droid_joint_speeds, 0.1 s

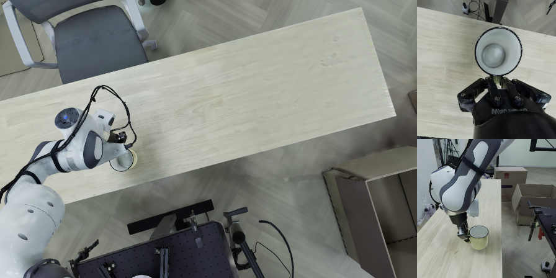R joints 6 42 -12 -106 10 135 -17, 568 -59 74, -23 -1 -97, -11 99 2, 17. Camera 441 -403 1097, 4 -2 -100, -30 -95 0

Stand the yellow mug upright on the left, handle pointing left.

[0.30, 0.06, 0.19, 0.14, -0.31, -0.03, -0.25, 1.00]
